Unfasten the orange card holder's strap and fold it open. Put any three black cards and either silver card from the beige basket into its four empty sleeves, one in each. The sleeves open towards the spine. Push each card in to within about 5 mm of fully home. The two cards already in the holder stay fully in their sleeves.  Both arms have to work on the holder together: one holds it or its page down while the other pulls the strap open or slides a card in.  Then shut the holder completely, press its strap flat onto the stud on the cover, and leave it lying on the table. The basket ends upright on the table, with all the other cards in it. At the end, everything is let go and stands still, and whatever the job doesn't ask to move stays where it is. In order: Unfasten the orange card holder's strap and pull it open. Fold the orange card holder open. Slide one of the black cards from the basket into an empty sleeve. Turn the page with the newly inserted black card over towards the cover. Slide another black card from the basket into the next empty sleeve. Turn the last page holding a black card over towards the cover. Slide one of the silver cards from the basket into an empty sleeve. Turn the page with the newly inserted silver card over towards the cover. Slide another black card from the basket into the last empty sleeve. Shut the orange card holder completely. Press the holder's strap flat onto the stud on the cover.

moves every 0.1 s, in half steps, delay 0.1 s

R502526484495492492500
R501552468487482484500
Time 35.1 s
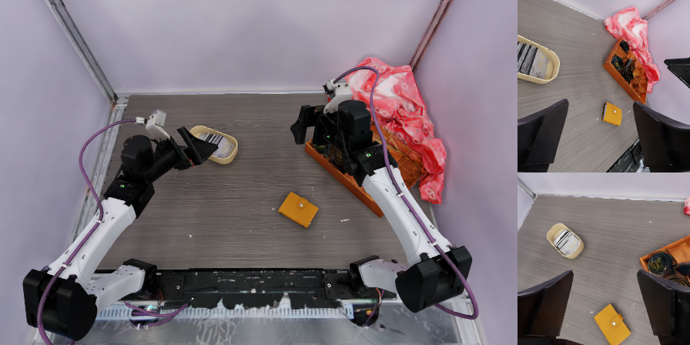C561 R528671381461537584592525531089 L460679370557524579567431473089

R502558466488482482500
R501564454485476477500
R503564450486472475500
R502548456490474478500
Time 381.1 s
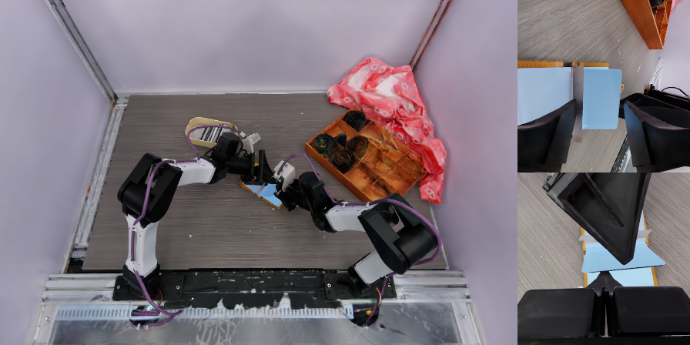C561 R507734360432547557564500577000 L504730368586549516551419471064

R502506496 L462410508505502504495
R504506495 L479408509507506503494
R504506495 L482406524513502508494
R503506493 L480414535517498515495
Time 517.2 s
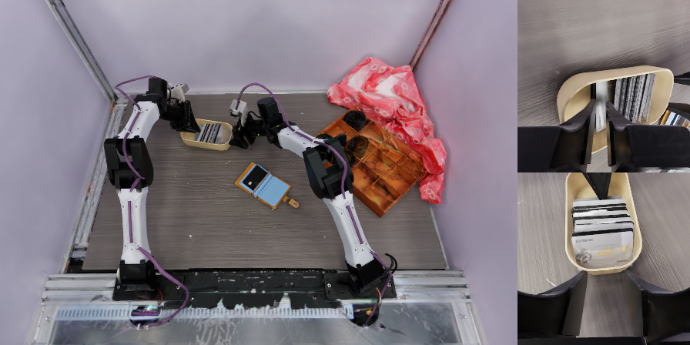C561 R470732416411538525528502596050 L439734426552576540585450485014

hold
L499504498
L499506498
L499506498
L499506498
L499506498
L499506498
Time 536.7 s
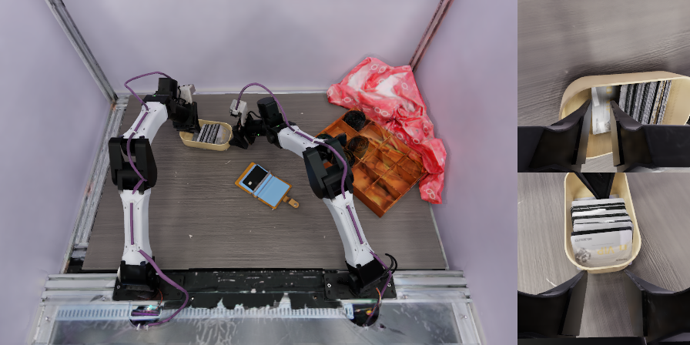C561 R469732416411538525528502596050 L437737427533583545594471483025

L494518499
L494514499
L493512500
L494512499
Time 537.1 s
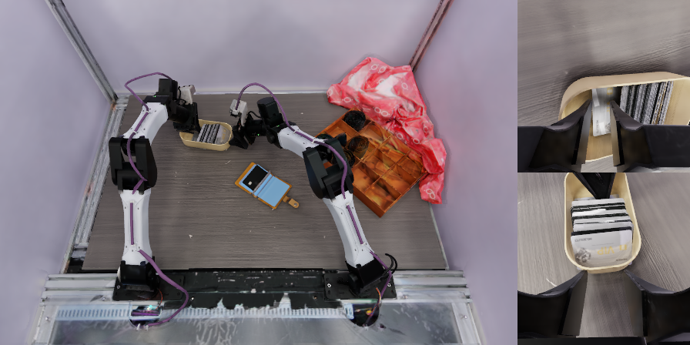C561 R469732416411538525528502596050 L437738427533583545594471483025

L494512499
L494510499
L494510499
L496510498
L499510498
L499510498
L499508498
L499508498
L499508498
L499508498
L499508498
L499506498
L499506498
L499506498
L499506498
L499506498
L499506498
L499506498
L499504498
L499504498
L499504498
L499504498498500501494
L499504498498500501494
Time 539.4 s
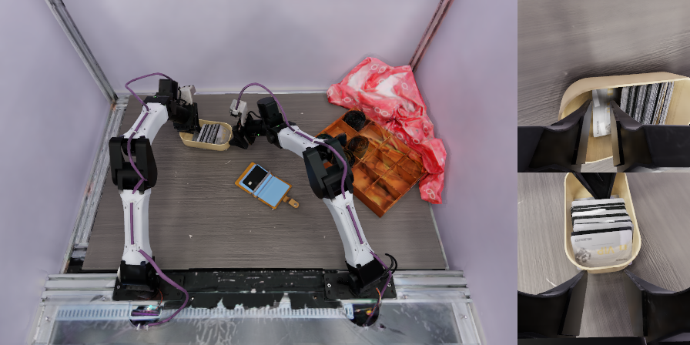C561 R469732416411538525528502596050 L438738427534583544594471483024

L497504499500500500489
L493502500499500498489
L493502500498500497489
L492502498496500498490
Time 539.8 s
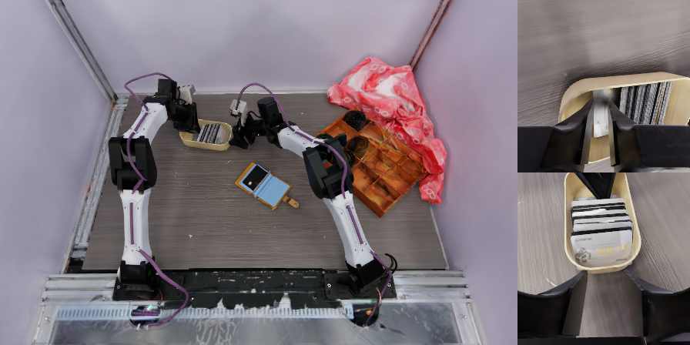C561 R469732416411538525528502596050 L437738427536582545593468483017

L492500498496500498491
L491500497495498496492
L488498493493498493492
L488496493493498490493
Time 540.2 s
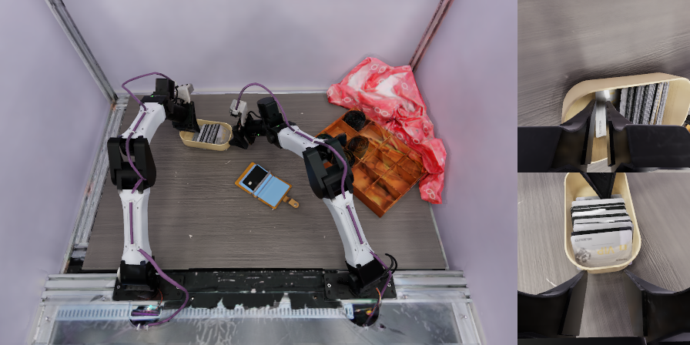C561 R469732416411538525528502596050 L437737428539580545592465482012

L490494492492498488493
L490492492491498487494
L493494493492496491494
L493494493492496495495
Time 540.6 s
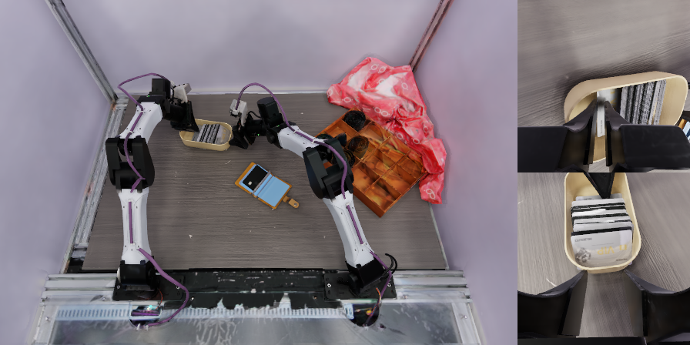C561 R469732416411538525528502596050 L437737428545578543589458482009

L493494493494496499504
L493494493496496500500
L493494493496496500500
L493494493496496500500
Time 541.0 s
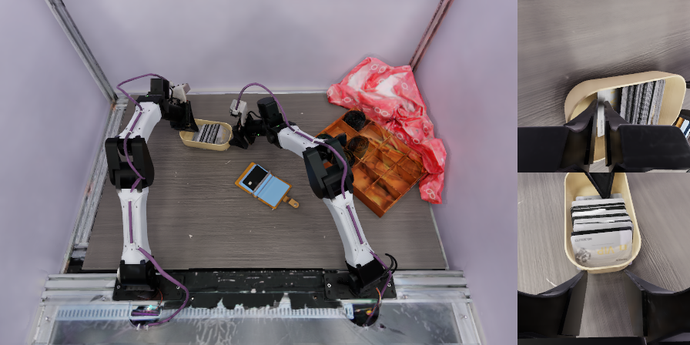C561 R469732416411538525528502596050 L437737428546578543589458482008

L493494493496496500500
L495494492
L494494494
L495494496
L496494498
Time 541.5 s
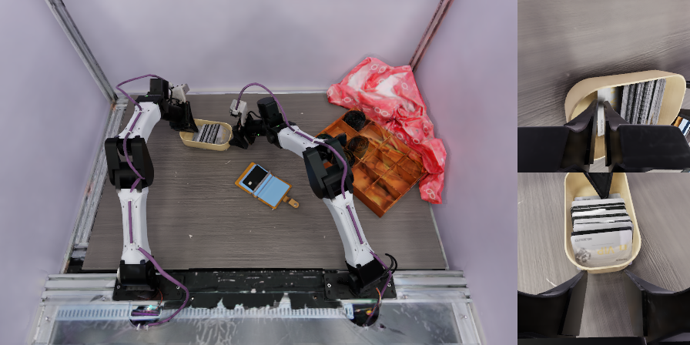C561 R469732416411538525528502596050 L437737427546578542589457484008

L497494499
L497494499
L498494501
L498494501
L498492501
L500492500
L499492503
L498494501
L498490501501500497500
L497486502500500493500
L497482502500500488500
L496480505499500484500
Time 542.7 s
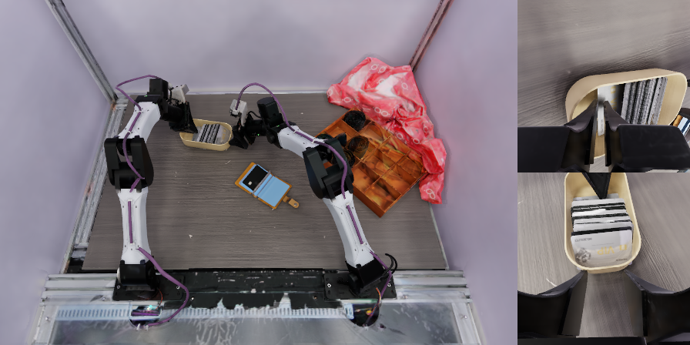C561 R469732416411538525528502596050 L435737426545579541589456486008

L500476507500502481500
L507474510501502476500
L514476510500504471504
L522482507500506467500
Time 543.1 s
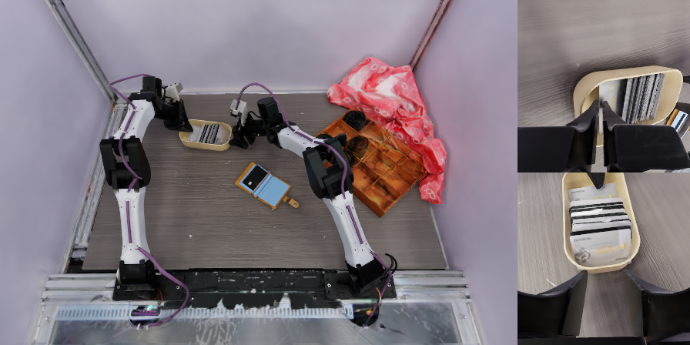C561 R469732416411538525528502596050 L432733426547578541588453488004

L524484508498506468504
L527486509498506468500
L527492509499504472500
L527496509501504476500
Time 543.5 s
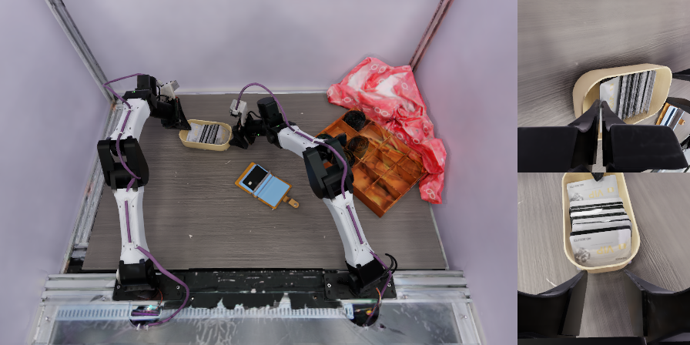C561 R469732416411538525528502596050 L432731426553575539584447489003

L527496509501504480500
L528496510502504482500
L528498510502504482500
L528498510502506482500
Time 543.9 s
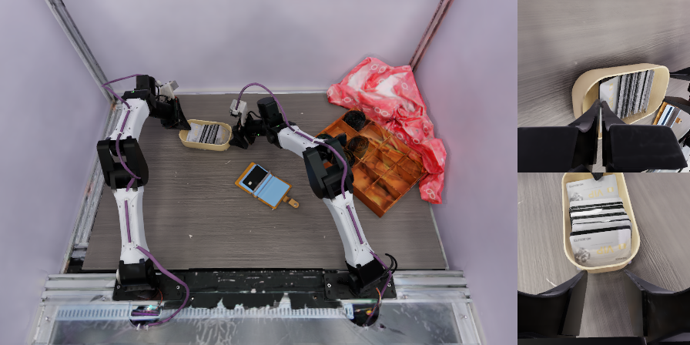C561 R469732416411538525528502596050 L432731426554575539583446490002

L525498510504506483500
L521496510506504487500
L514492507506504491500
L510490508506502494504
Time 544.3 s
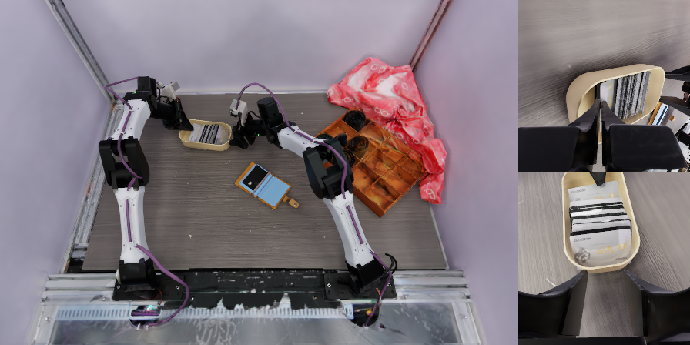C561 R469732416411538525528502596050 L434731427559571539580441489002

L505494504
hold
hold
hold
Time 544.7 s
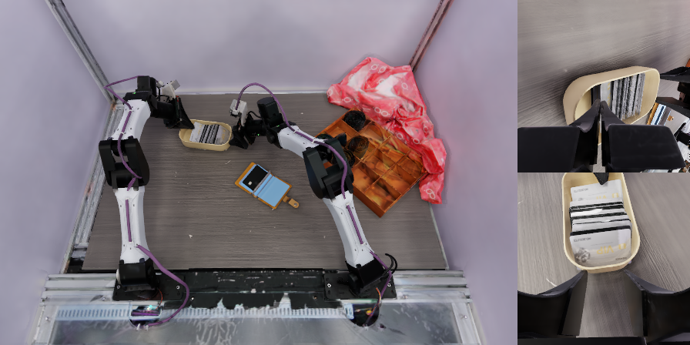C561 R469732416411538525528502596050 L435731427560570539579439487001

hold
L499494498
L499490498
L499484498499500503500
L499480498
L499476498501500509500
L496478498501500513500
L496482498501500521500
L496482498504500528500
